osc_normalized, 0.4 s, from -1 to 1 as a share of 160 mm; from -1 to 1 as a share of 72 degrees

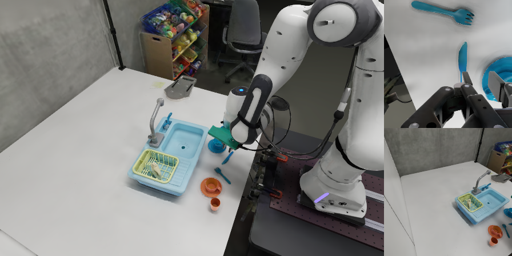R 386 -86 101, 2 0 -100, 96 -27 2, 30. Camera 295 543 907, 27 -62 -74, -92 -40 0

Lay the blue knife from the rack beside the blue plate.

[0.004, -0.001, 0.236, 0.000, 0.000, 0.000, 0.32]
